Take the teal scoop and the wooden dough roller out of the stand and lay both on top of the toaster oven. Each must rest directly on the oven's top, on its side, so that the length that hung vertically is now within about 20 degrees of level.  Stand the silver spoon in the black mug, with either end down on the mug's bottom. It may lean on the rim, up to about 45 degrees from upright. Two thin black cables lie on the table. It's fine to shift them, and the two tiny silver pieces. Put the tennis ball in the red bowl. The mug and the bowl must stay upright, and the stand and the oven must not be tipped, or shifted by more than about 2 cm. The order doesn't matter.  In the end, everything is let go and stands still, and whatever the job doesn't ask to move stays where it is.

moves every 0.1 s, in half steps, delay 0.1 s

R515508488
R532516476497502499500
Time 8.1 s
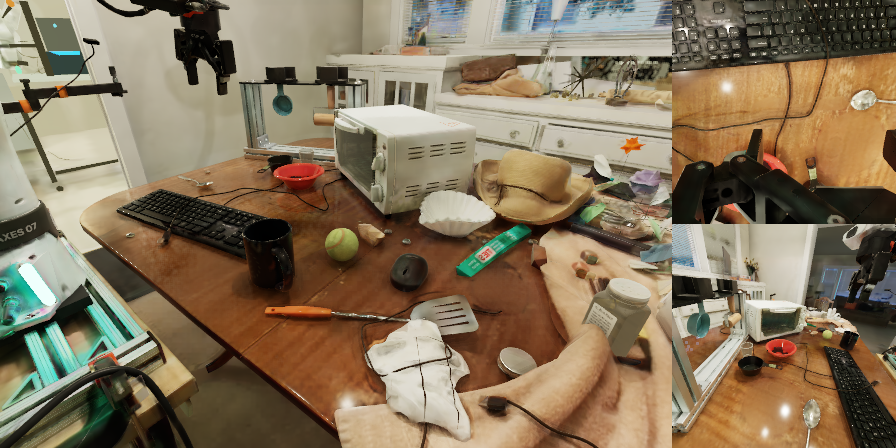C528 R428521439487598513417482553084e367419340

R562532453497506497500
R589546435496506495500
R618562414494508494500
R637572401493510492500
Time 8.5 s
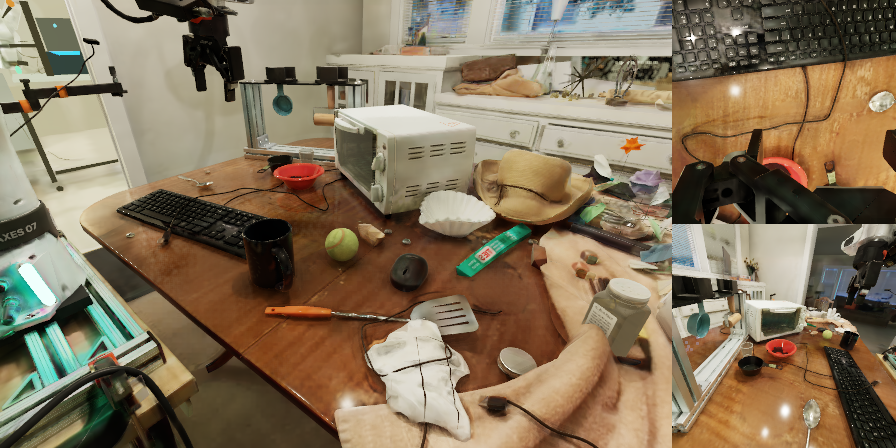C528 R435524433488599511419484557084e368419341

R645580394493510492500
R649582392490510491500
R649582392490510491500
R651582394490508491500
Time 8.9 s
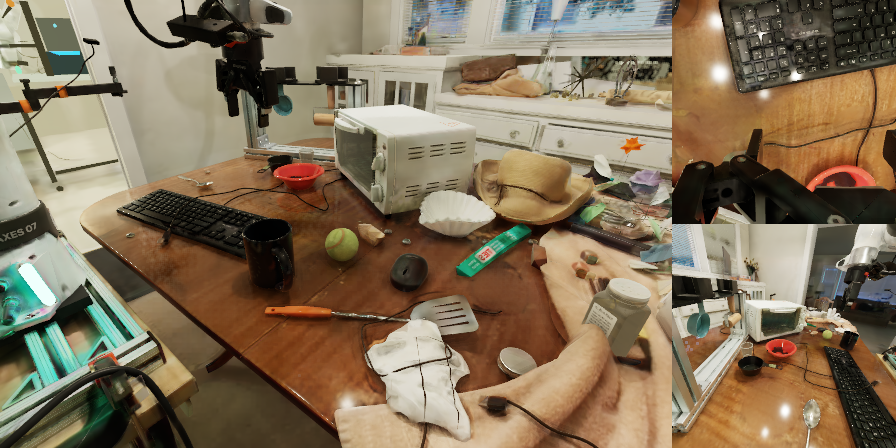C528 R455535416492599509423488563084e374418346

R654580395490508491500
R660578395488508491500
R662580394488508491500
R664582393487508492500
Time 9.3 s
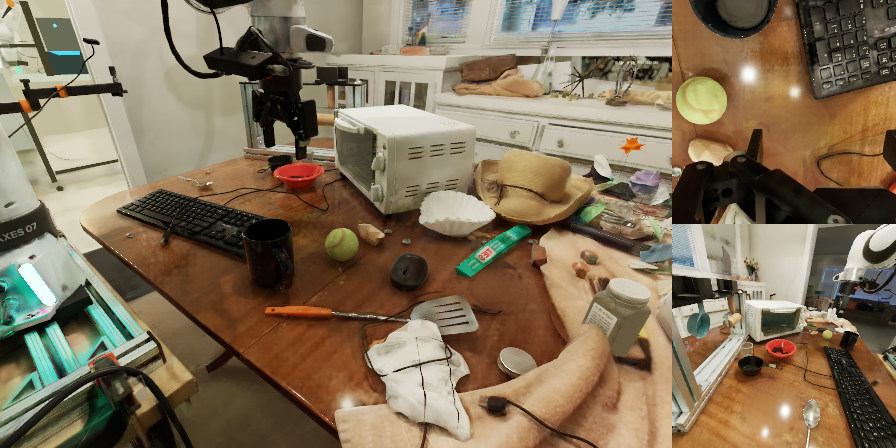C528 R475546400496600506427493568084e385418355

R643600411489506493500
R622616431492506496500
R583608460495502498500
R557592480
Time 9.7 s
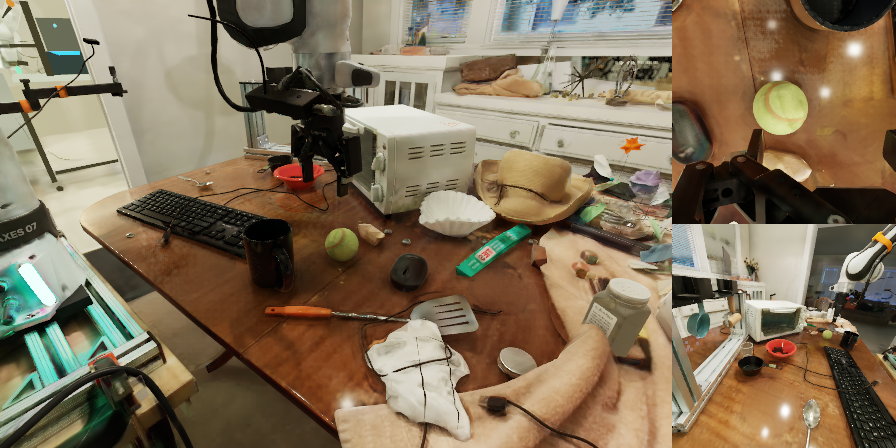C528 R492560386499600502431498572084e400422365

R537558496
R527526503
R524504507
R521494505
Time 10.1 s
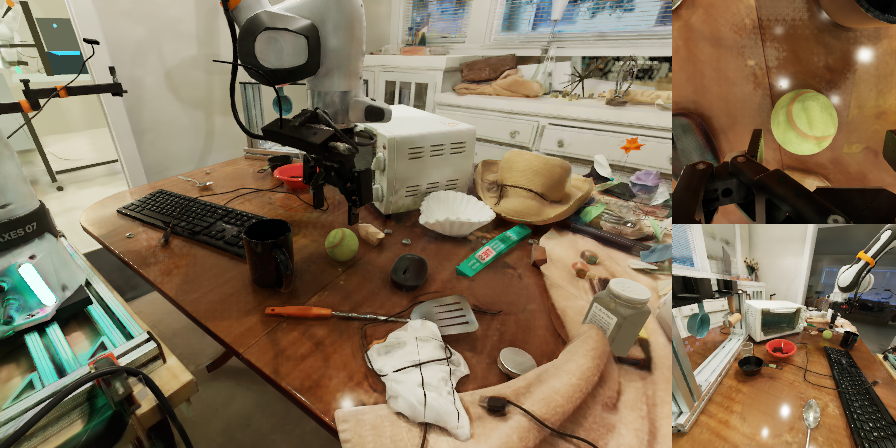C528 R495570384498600499431500572084e409427371

R518494504
R516496503
R513498502
R509500501
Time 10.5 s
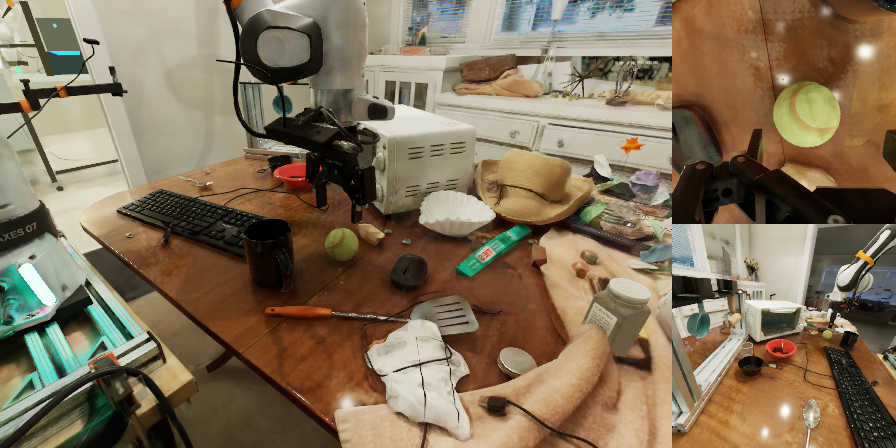C528 R497569384499600500431500572084e409427371

R504502501
hold
hold
hold
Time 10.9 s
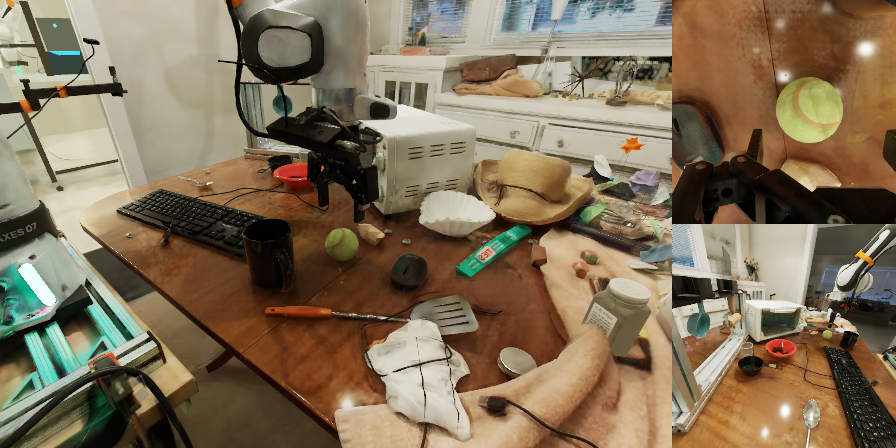C528 R498569385500600500430500572084e410427371

hold
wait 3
R500510500
R501520497
R501548497
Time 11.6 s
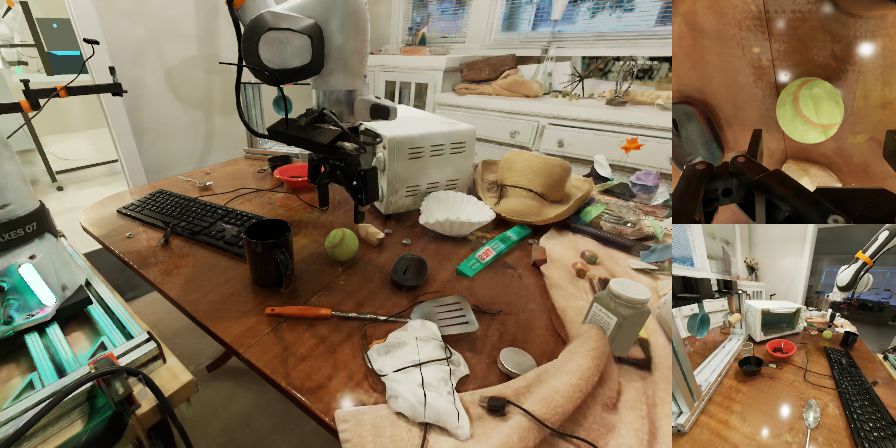C528 R498570385500600500430500572084e411428372

R503574497
R502580495
R502578495
R505562496
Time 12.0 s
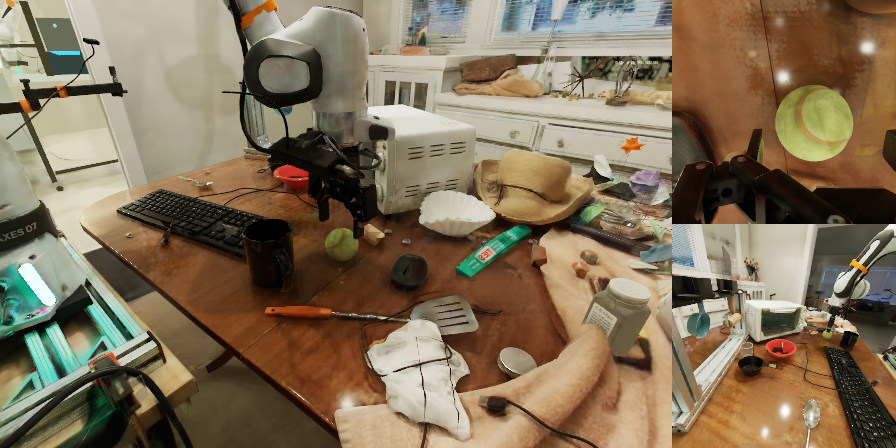C528 R497578384500600501431499572084e415431374

R506546500
R507526502
R505512502
R505502502
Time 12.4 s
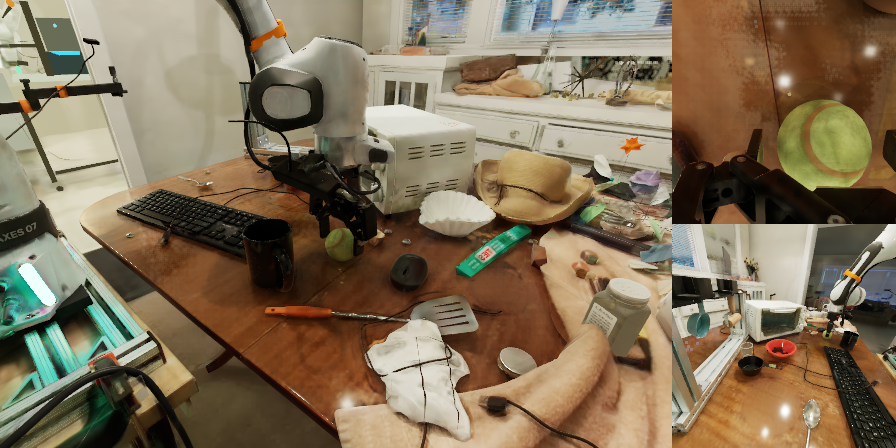C528 R498586384500600500431500572084e420435377

R503498501
R503496501500500500494
R501498502500500500494
R500498500500500500460
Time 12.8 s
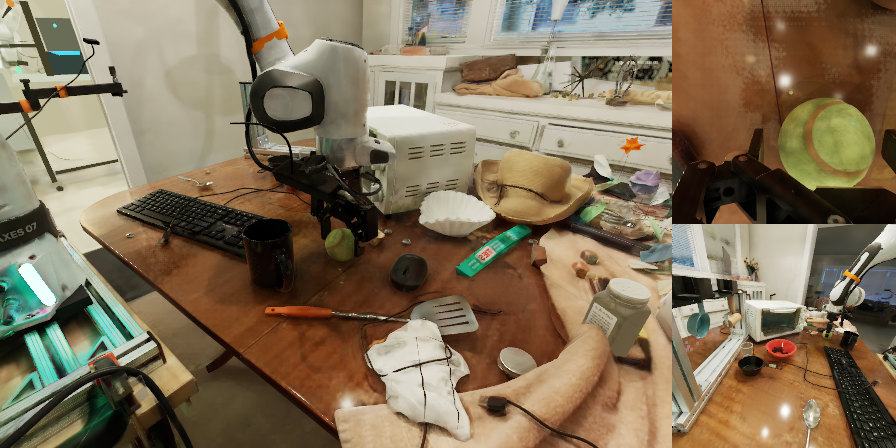C528 R498586384500600500431500572080e421435377

R500500500500500500460
R498500501500500500460
R498500501500500500460
R498486501500500500460
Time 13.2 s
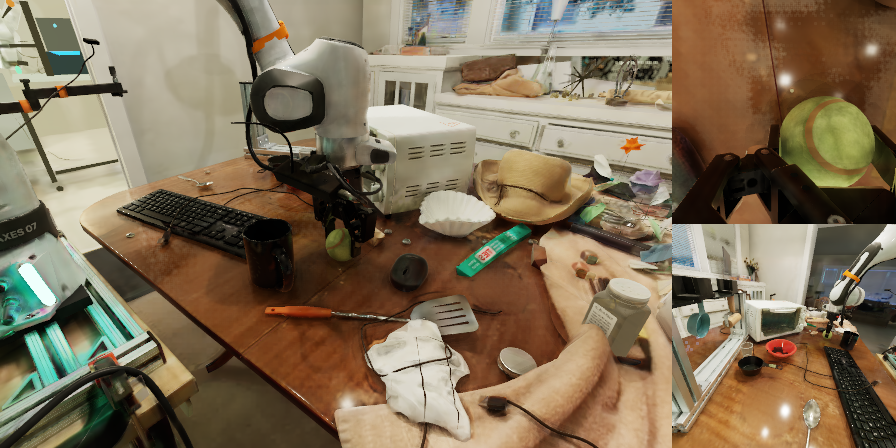C528 R498586384500600500431500572061e421435377

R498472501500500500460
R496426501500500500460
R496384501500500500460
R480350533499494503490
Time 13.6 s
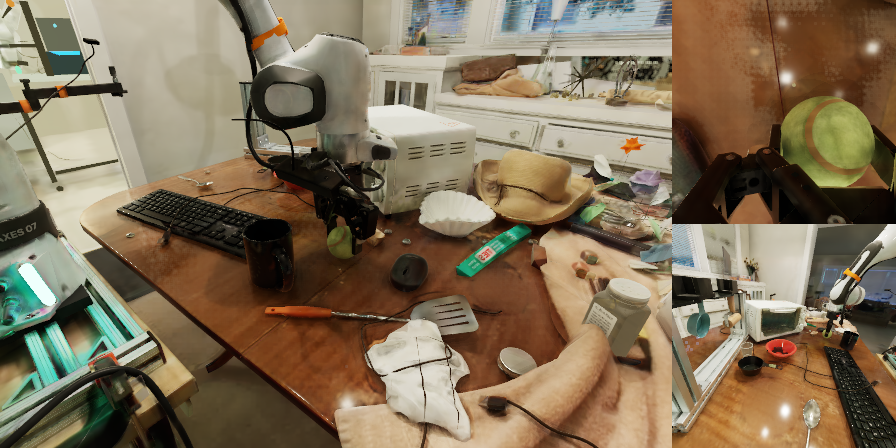C528 R500583384501600500430501571060e419434376

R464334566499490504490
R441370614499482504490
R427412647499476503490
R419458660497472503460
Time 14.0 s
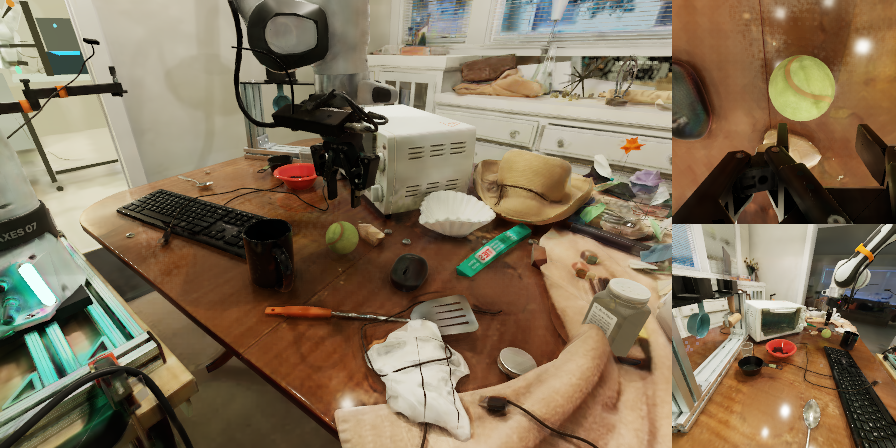C528 R499563395502600502424500565046e407426372

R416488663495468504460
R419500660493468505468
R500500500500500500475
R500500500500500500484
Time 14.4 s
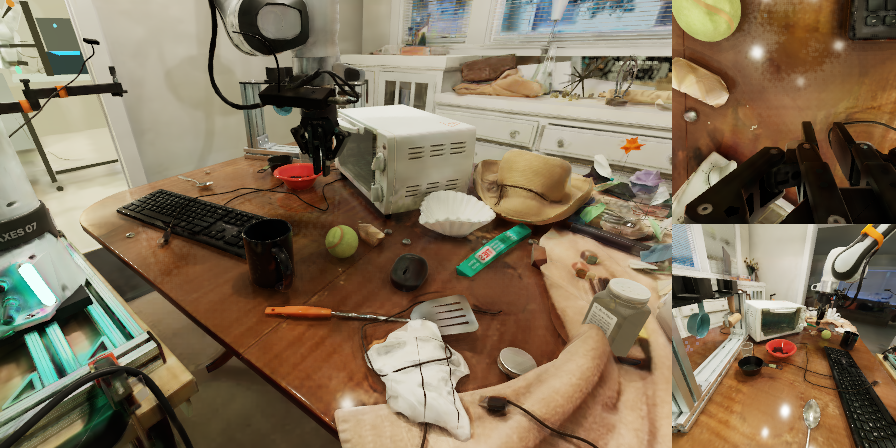C528 R487559421501600504414499551011e402425374

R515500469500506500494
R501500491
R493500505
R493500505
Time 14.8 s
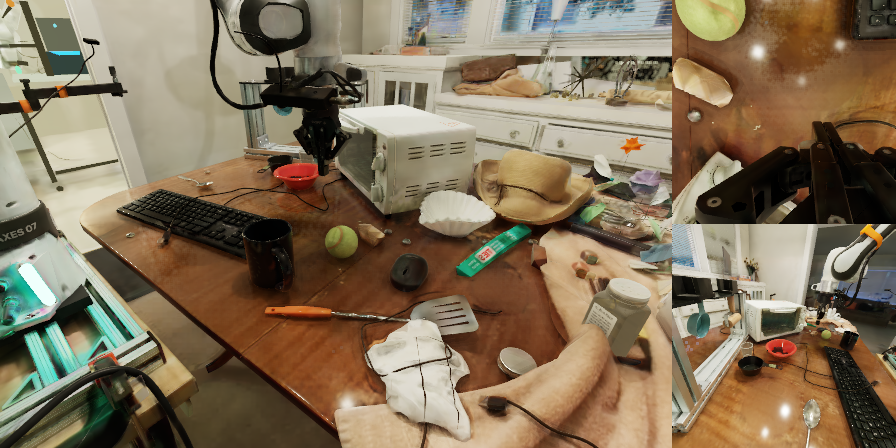C528 R489559419501600504415499552000e402425374

R492500503
R494500502
R494500502
R496500499
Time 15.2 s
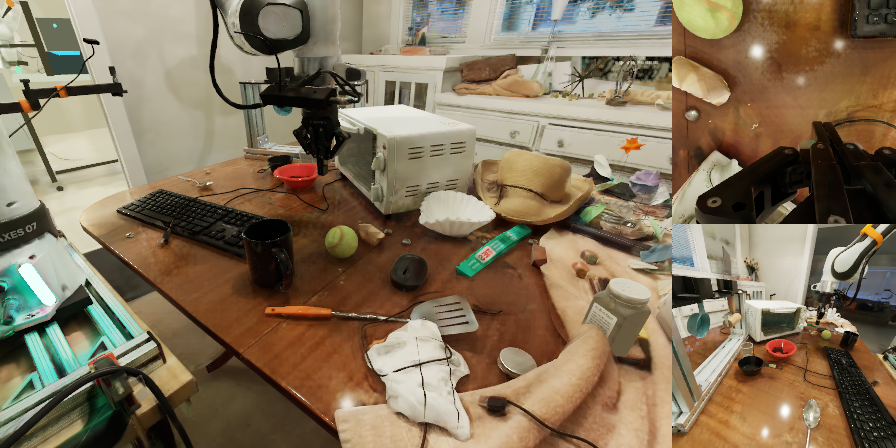C528 R489559420501600504414499552000e402425374

R497500497
R498500494
R498500494
hold
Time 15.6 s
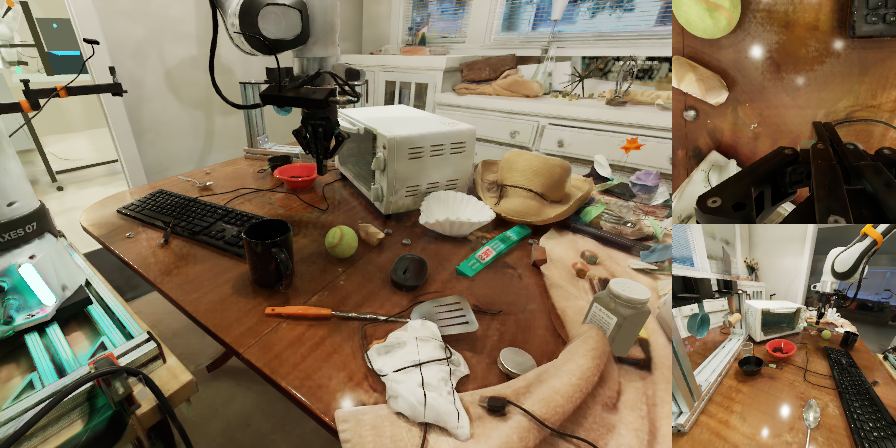C528 R488559420501600504414499552000e402425374

hold
hold
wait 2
R502498489500500500514
R506498475500500500508
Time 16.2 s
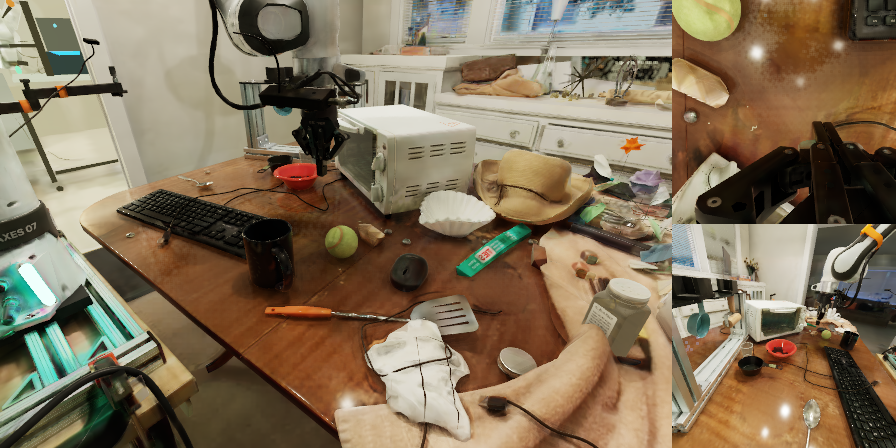C528 R488559419501600503415499552001e402425374

R518496436498498501531
R525494404496496501522
R537494366496494501540
R541494339494494502540
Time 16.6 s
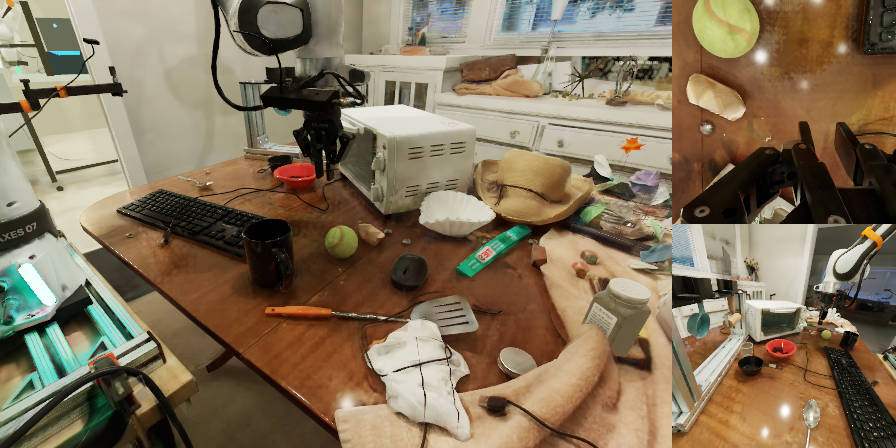C528 R491559411501600503415500553025e402424372

R535522352494494502540
R526550376495494504540
R515562427495492504536
R510568467496494501527
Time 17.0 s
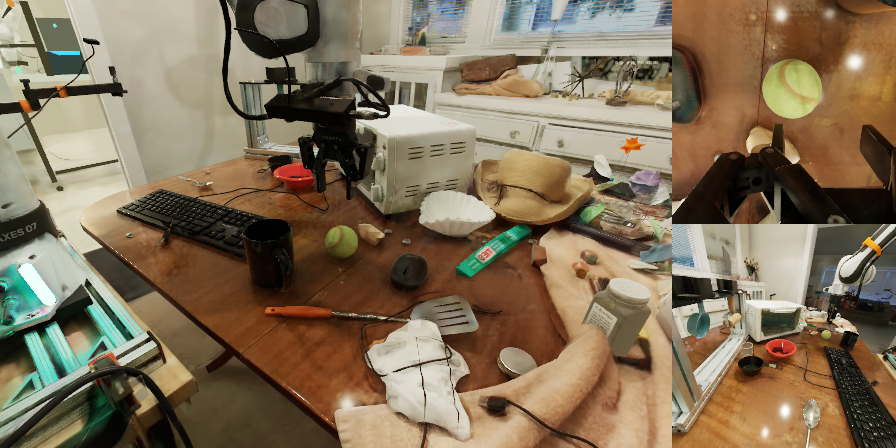C528 R496561391501600501415500552056e404424368

R510552492496494501518
R511536500498496501509
R511520502
R513510502
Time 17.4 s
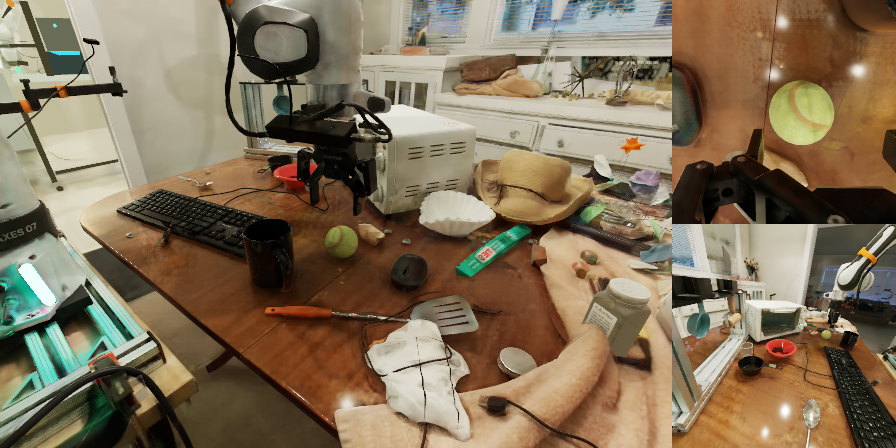C528 R495568387500600500414500551084e408426371

R513506502
R513506502
R513506502
R511506500
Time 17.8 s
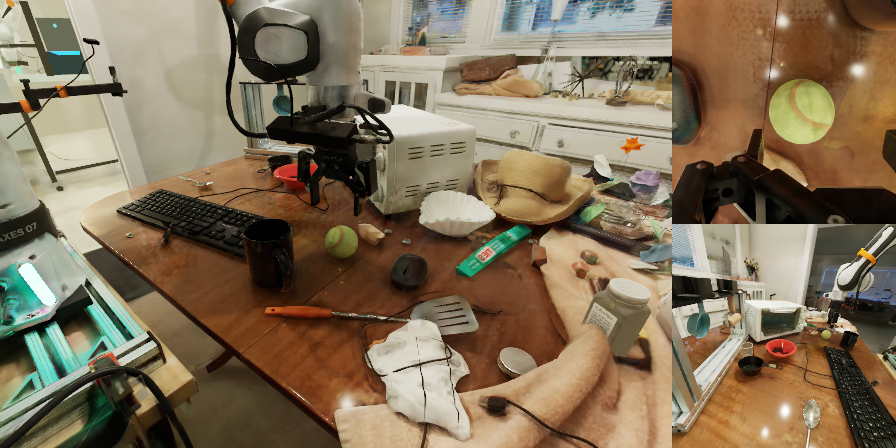C528 R496568387500600500414500551084e408426371

R508506499
R504504499
hold
hold
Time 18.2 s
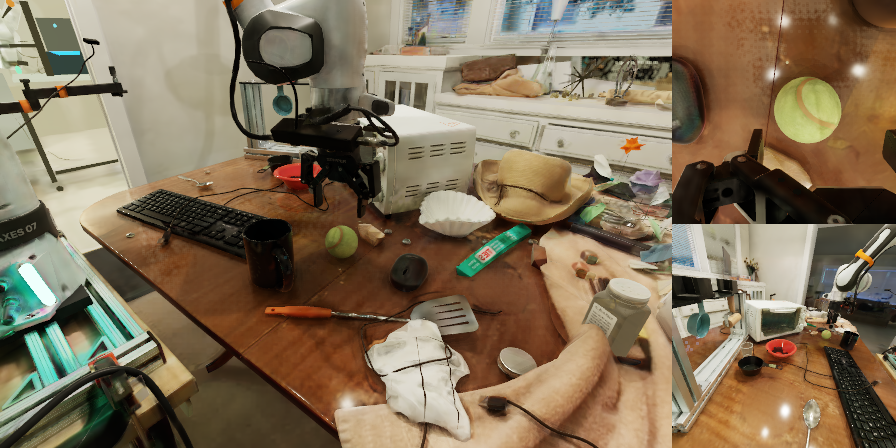C528 R497569387500600500413500550084e410427372

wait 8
R498510501
R498522501
R497554499
R499584496
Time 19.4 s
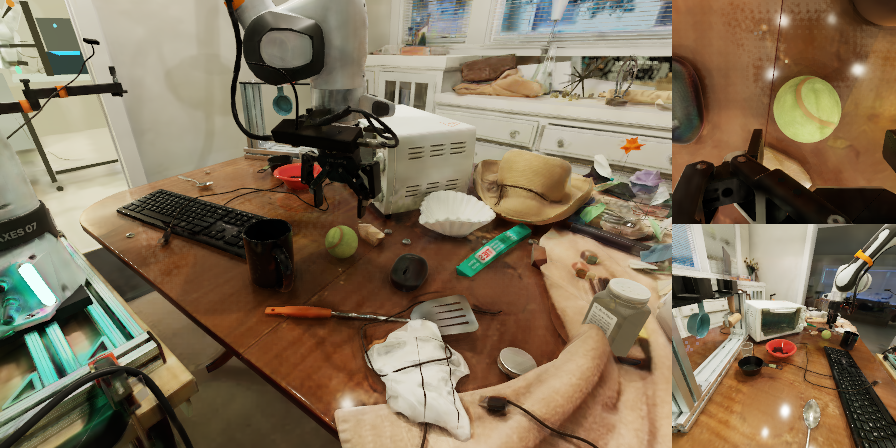C528 R497570388499600501414499550084e411428372

R500596494
R502596493
R504578494
R508560497
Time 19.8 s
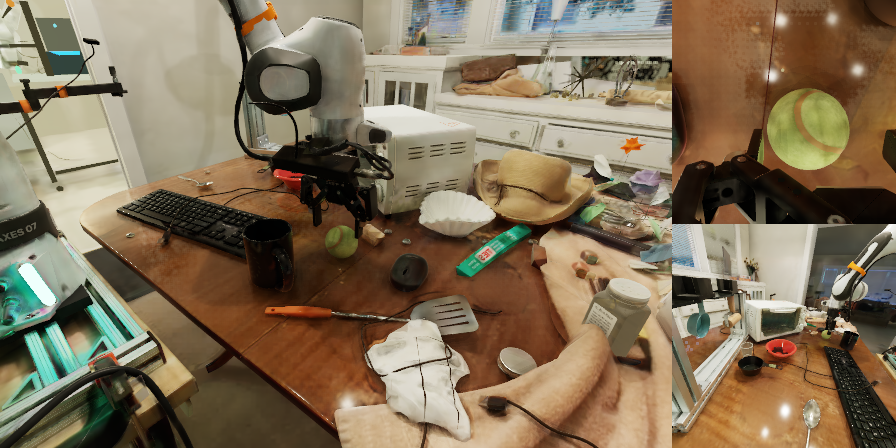C528 R496581387499600501414499551084e416432376

R512536498
R513520500
R513512500
R511508500
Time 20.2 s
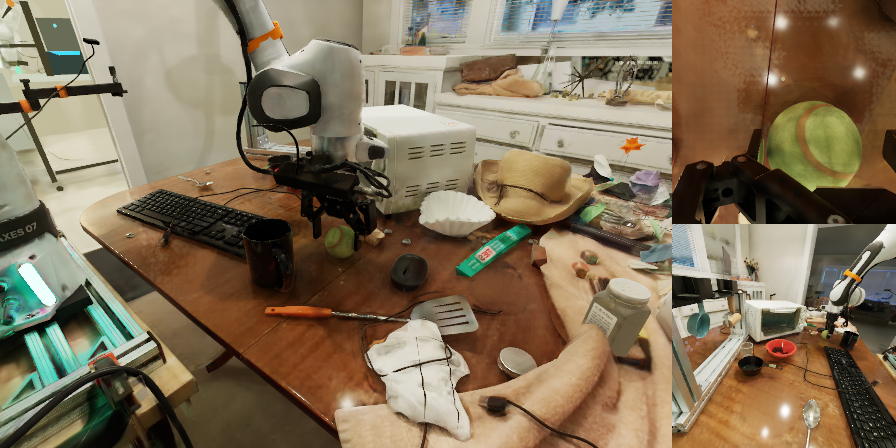C528 R496586387499600500414499551084e420435378

R508508499499498498494
R508510499499498498494
R506510498499498498460
R504508499499500498460
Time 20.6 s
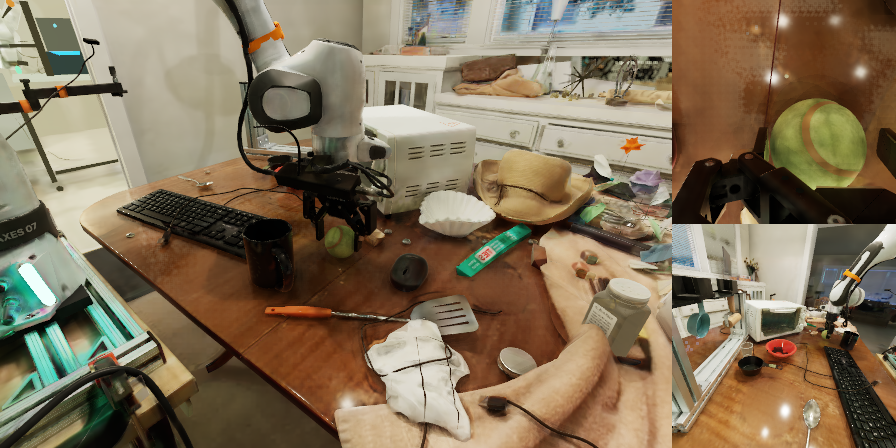C528 R497587387499600500413499550076e420435378

R502506499500500500460
R500502500500500500460
R500504500500500500460
R500504500500500500460
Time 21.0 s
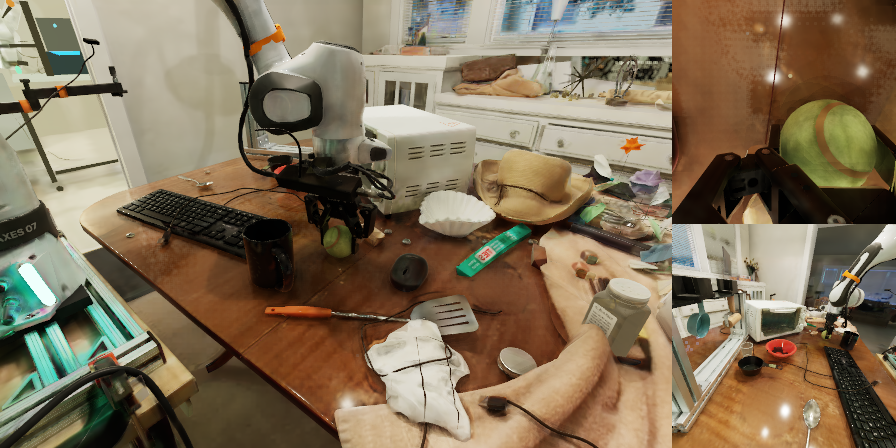C528 R497587387500600500413500550060e421436378

R500490500500500500460
R500474500500500500460
R498432501
R496388501
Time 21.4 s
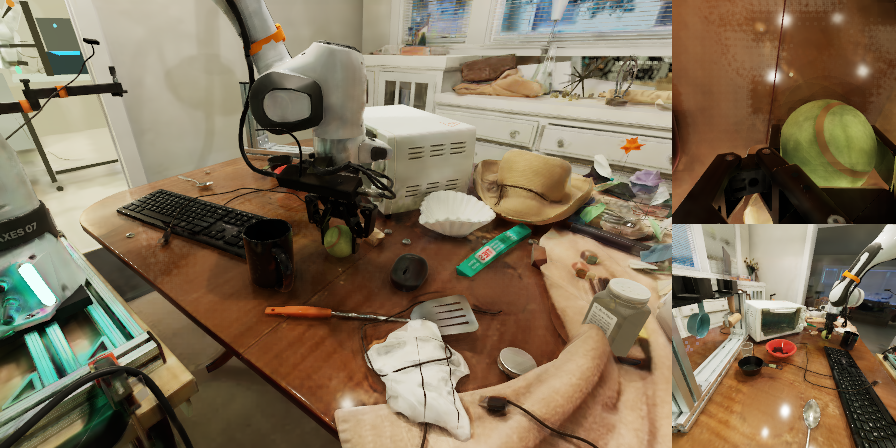C528 R498587387500600500413500550060e420435377

R483350529499496503490
R464326559499494504490
R442356607499490504490
R425396641499488504490
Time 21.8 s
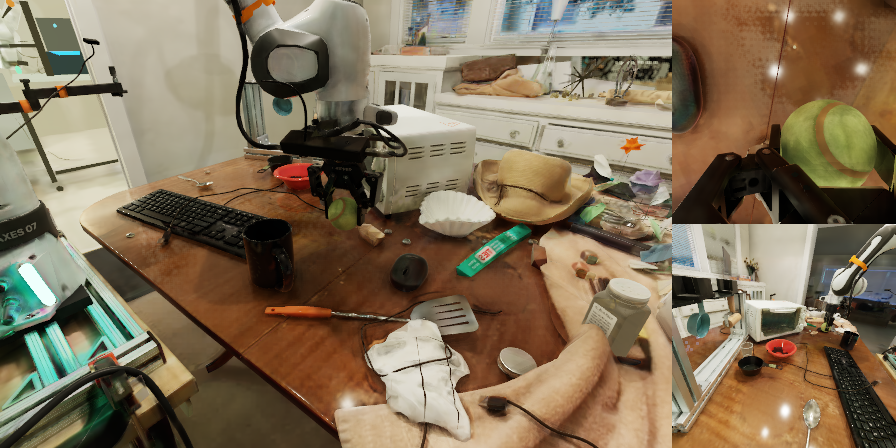C528 R499571392501600501411501546060e412429374

R415442657497486503490
R414474660495484504490
R419486656493482505490
R427486653492482503490
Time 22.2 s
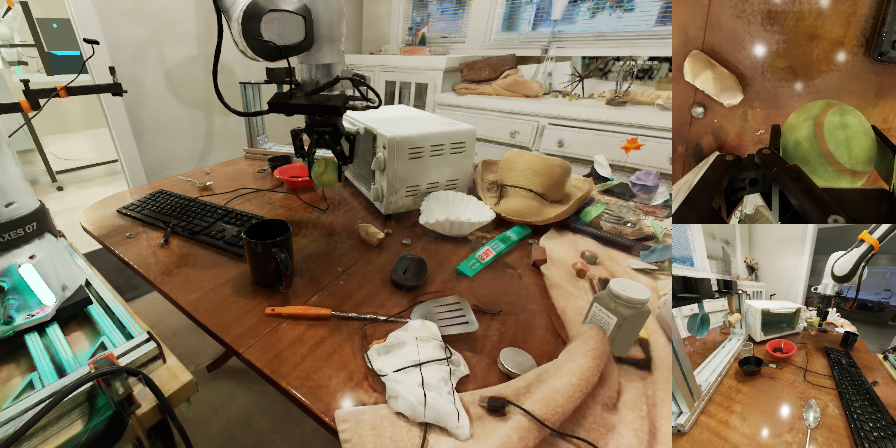C528 R489562418501600503407500536060e404426375

R438484654492484503490
R443484656492484503490
R447486657492484501490
R449488656490484501490
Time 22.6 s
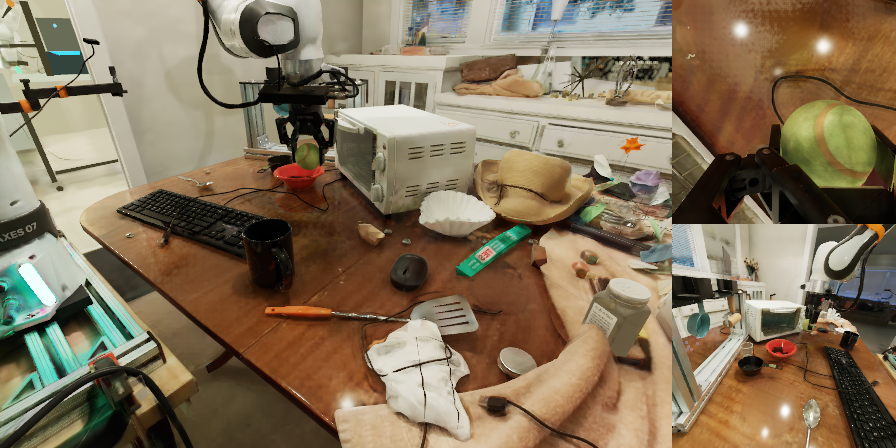C528 R478560444500600504403499525060e402427382

R450490658490484501490
R452490659489484500490
R461518637489486500490
R470546614490488497490
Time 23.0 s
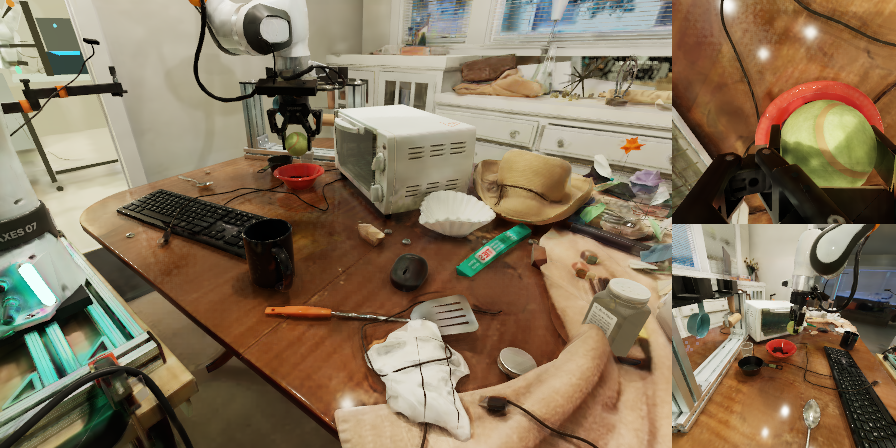C528 R469560470499600504401498514060e403432391

R488558568489494498490
R502558531490500497490
R512534509492504496490
R515508501494504496490
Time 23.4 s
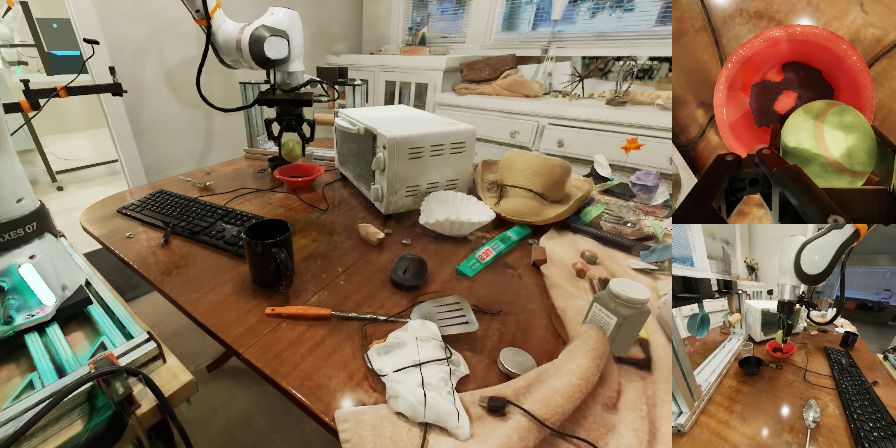C528 R465569481497600502400497508060e406439400

R513490500496504495490
R512480498496504495490
R511480494496504495490
R508482493496504495490
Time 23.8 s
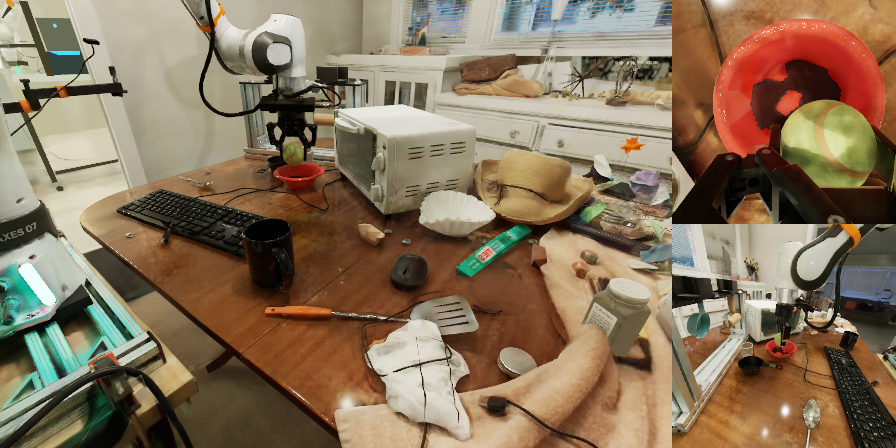C528 R466571482498600502400498508060e407441402

R506486492494504496490
R501488491495504498490
R497490491
R493490492
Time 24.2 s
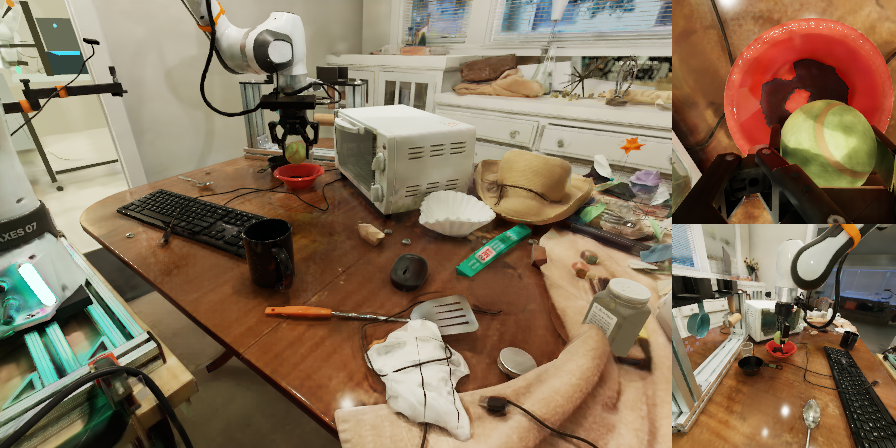C528 R467570482500600501401500510060e407441402

R492492494
R492496496
R495500498
R499502496
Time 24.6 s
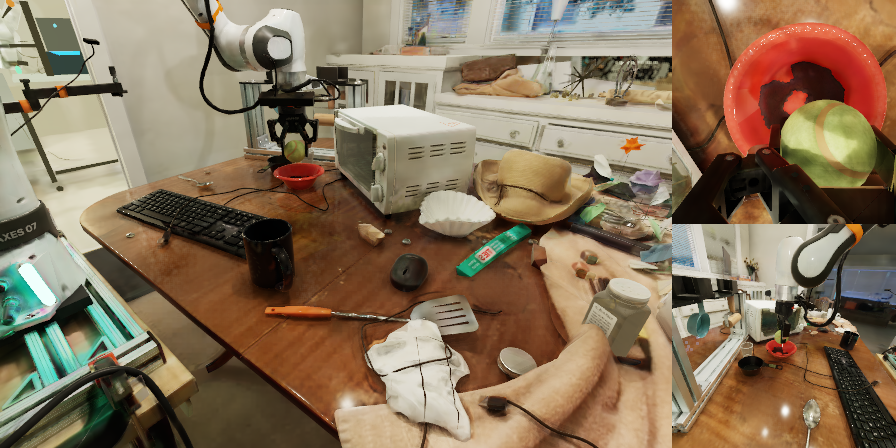C528 R467569482500600500401500511060e406440402

R499504496
R501504497
R499504498
hold
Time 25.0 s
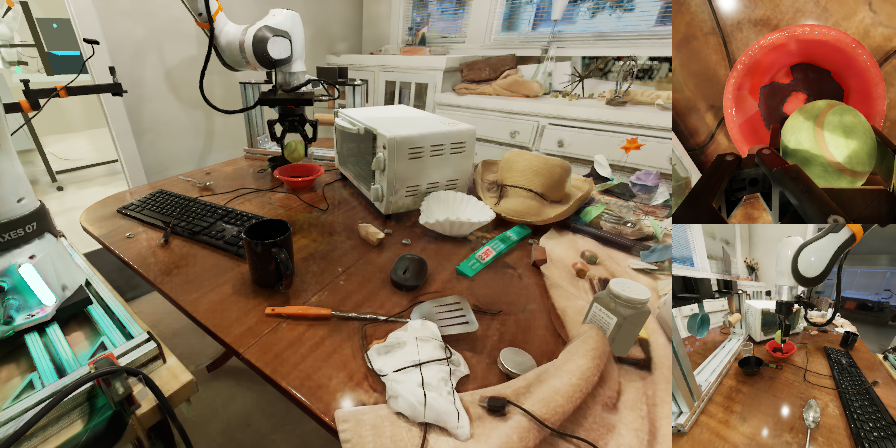C528 R466569481500600499401500511060e406440402

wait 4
R503518501
R504534501
R508566499
R513592502
R515592505
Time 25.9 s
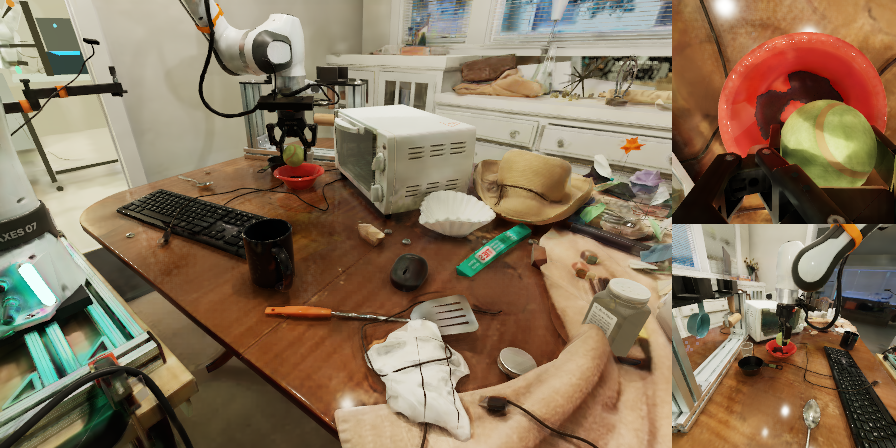C528 R466571480499600498401499511060e406441402

R513582508
R514552510504498499514
R514526514506498498513
R515510518506498500513
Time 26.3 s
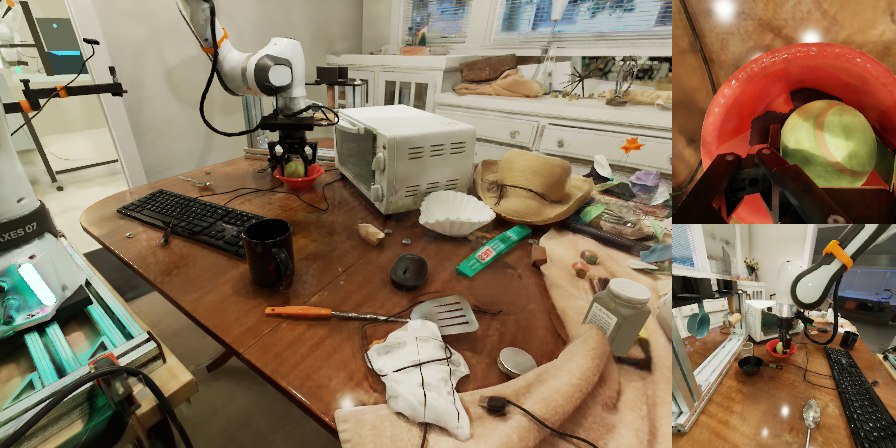C528 R466584479499600497401500511063e409446406

R515504518506498500507
R514504516
R512506515
R511506513
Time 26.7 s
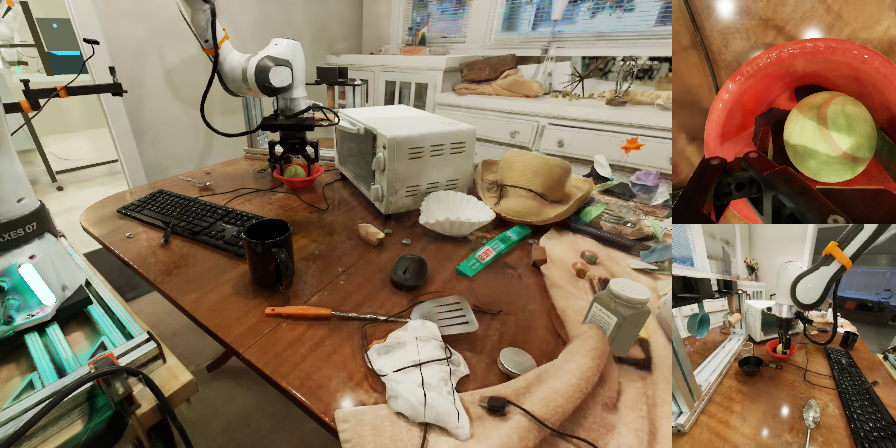C528 R466584479500600498401500511073e409447406

R506508511
R503508508
R500506506
R499504504
